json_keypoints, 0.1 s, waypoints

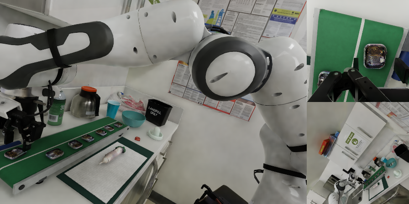R 564 509 84, 0 0 -100, 78 63 0, 60. Camera 35 532 432, 69 -69 -23, -63 -72 29
{"arm": {"points": [564.6, 509.0, 203.8, 533.2, 483.5, 83.9, 595.5, 534.0, 83.7]}}

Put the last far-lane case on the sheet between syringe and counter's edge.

{"arm": {"points": [565.1, 510.9, 194.3, 533.9, 485.8, 74.4, 595.6, 536.2, 74.3]}}
